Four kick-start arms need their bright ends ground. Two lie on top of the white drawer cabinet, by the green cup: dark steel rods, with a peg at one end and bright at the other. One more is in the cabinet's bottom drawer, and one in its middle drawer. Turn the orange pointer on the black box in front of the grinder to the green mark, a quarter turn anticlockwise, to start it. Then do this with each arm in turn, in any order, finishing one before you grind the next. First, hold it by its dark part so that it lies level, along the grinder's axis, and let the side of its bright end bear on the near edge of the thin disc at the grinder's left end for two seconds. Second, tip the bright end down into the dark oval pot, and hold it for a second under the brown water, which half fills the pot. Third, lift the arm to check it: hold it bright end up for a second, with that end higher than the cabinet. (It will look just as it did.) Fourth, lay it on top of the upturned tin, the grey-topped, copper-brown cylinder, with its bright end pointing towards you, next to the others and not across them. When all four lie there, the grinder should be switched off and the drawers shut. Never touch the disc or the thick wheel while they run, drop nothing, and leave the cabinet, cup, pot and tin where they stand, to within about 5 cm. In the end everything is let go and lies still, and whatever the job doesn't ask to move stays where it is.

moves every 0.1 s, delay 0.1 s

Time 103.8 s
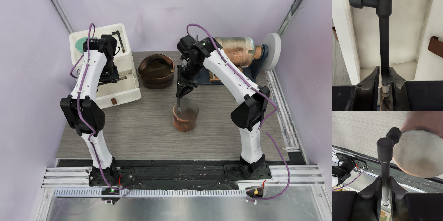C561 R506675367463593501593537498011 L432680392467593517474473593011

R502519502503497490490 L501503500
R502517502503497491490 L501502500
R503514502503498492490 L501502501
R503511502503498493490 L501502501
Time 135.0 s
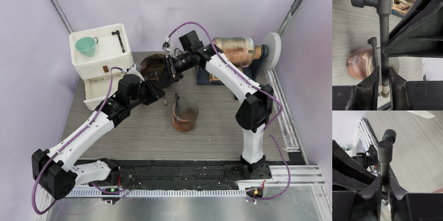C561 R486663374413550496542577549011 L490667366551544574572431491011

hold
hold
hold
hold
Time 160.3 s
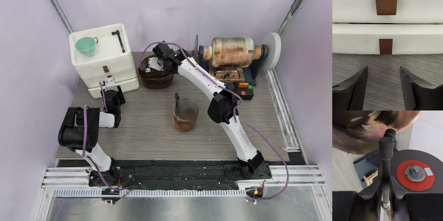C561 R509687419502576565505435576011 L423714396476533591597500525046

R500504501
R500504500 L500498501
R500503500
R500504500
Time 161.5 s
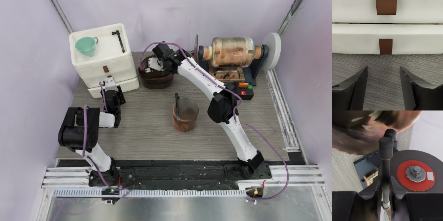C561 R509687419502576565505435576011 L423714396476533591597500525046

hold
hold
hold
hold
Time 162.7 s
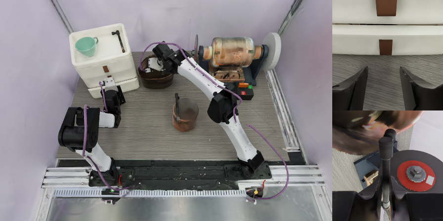C561 R509688419502576565505435576011 L423714397476532592597500525046

hold
hold
hold
hold
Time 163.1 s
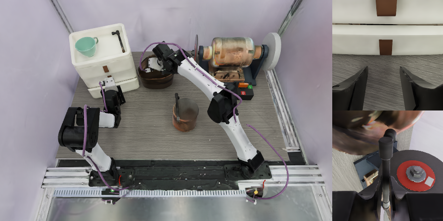C561 R509687419503576565505435576011 L423714397476532592597500525046

hold
hold
hold
hold
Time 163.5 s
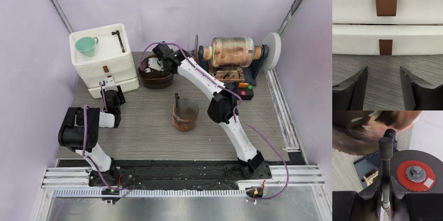C561 R509688419503576565505435576011 L423714397476532592597500525046

hold
hold
hold
hold
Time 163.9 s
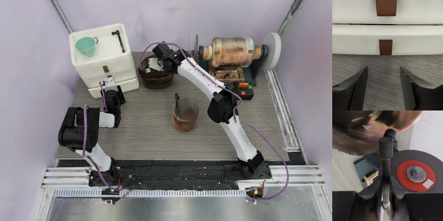C561 R509688419503576565505435576011 L423714397476532592597500525046

hold
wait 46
R498499500501497503490 L499505507
R497499499501495505490 L498509512
R496496498501494506490 L498509514
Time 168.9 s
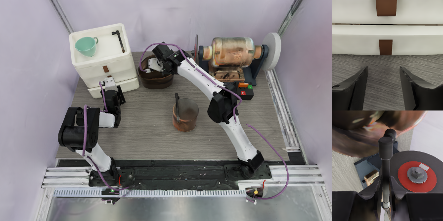C561 R509693419504577564504436577011 L423714397476532592597500525046

R496479498503493509490 L498510516
R498477495501492509490 L496508516
R499476495501492508490 L496505515
R499476495500493507490 L496505514
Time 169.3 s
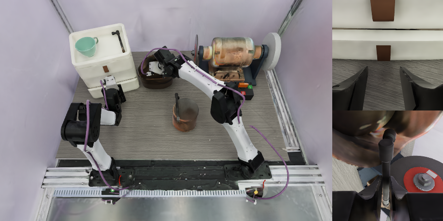C561 R509694419499576565504435576011 L422716401476532592597500526046

R499476496500494506490 L497505512
R499477497501495506490 L496505513
R500477497501495506490 L496505512
R500477498501495506490 L497506508
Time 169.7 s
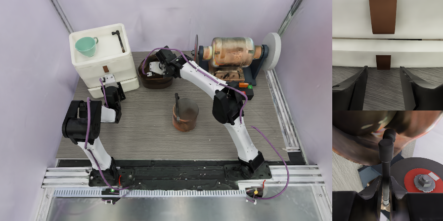C561 R509694419496576565504436576011 L421715404476531592597499526046

R500477501501496505490 L499508505
R499478502502497504490 L499509503
R498478501502497504490 L499509503
R497478501502498504490 L499508503
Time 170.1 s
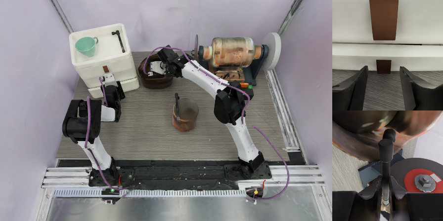C561 R509693419495577564503436577011 L421715405476531592597499526046

R497478501503498504490 L499508503
R497478501503498504490 L499507502
R498478501503498504490 L499505501
R497478501503498504490
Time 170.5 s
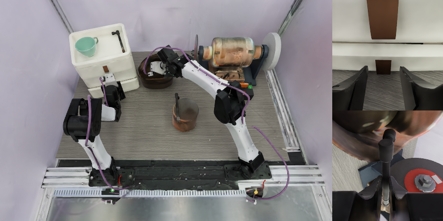C561 R509693419495577563503437577011 L421717405476532592597499525046

R498479501503498504490
R498480502503499503490
R498484503503500503490
R499489504503500502490
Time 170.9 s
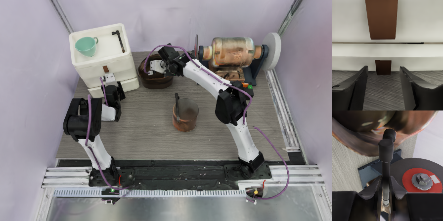C561 R509689418491577563503437577011 L421717405477532592597500525046

R500495504
R500497504
R499498504
R500499504
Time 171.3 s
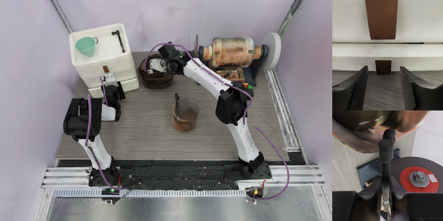C561 R509688418491577563504437577011 L421717405477532592597500525046

R500499504
R499499504
R499499504
R499499504
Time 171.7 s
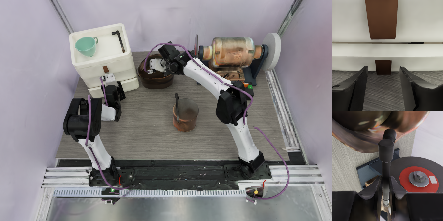C561 R509688418491577563504437577011 L421717405477532592597500525046

R499499504
R499499503
R499499503
R499500503
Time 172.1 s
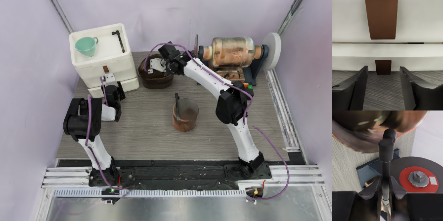C561 R509688418491576564504436577011 L421717405477532592597500525046

R499500503
R499500503
R500500502
R499500502
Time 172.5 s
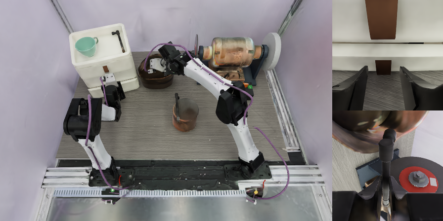C561 R509688418491576564504436577011 L421717405477532592597500525046

R499500502
R499500502
R499500502
R499500502
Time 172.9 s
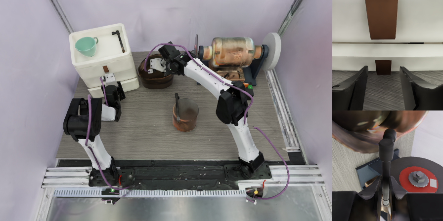C561 R509688418490576564504436577011 L421717405477532592597500525046

R499500502
R499500502
R500500502
R500500502
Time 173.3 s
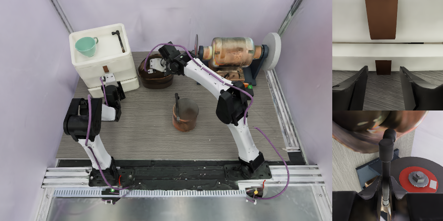C561 R509688418490576564504436577011 L421717405477532592597500525046

R499499502
R500500502
R499499502
R499499502
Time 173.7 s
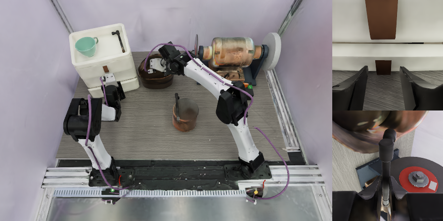C561 R509688418490576564504436577011 L421717405477532592597500525046

R499499502
R499499502
R499499502
R499499502
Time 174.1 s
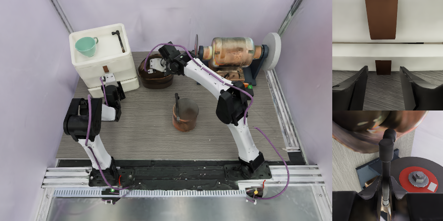C561 R509688418490576564504436577011 L421717405477532592597500525046

R500499502
R499499502
R499499502
R499499502
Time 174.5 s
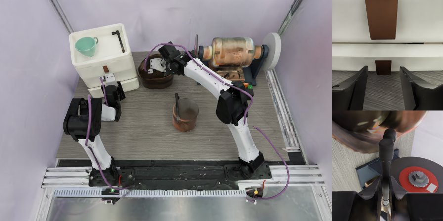C561 R509688418490576564504436577011 L421717405477532592597500525046

R499499502
R499499502
R499499502
R499499502
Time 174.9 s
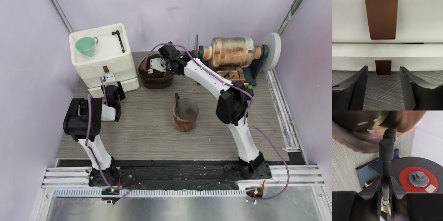C561 R509688418490576564504436577011 L421717405477532592597500525046

R499499502
R499499502
R499499502
hold
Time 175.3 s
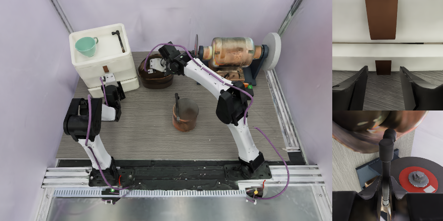C561 R509688418491576564504436577011 L421717405477532592597500525046

R499499502
R499499502
R499499502
R500499502
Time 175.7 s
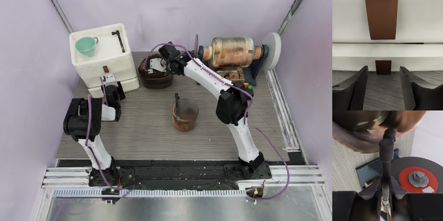C561 R509688418491576564504436577011 L421717405477532592597500525046

R500499502
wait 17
R499498497
R499497493
R499496490
R499497491
R499496488
R500496485
R500495482
R500494480
R500494479
R502494481
